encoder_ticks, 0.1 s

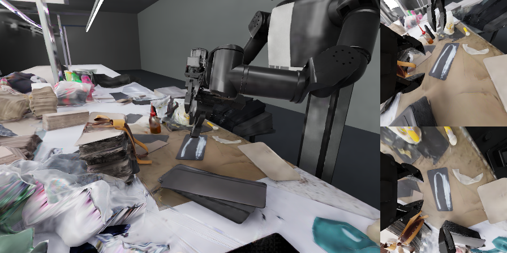R joints -11 -45 13 -110 39 -33 77, 417 -211 130, 27 32 -91, 48 77 41, 60. L joints -48 25 -41 -74 -64 -68 -43, 474 2 123, 10 -57 -81, 23 81 -54, 60. Camera 724 773 411, -29 -90 -32, -95 31 0
1924,1531,2194,795,2497,1668,2927,60,1503,2336,1577,1207,1318,1272,1564,60

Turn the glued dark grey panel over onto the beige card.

1928,1493,2226,830,2480,1597,2940,54,1339,2196,1447,1431,1220,1160,1595,54
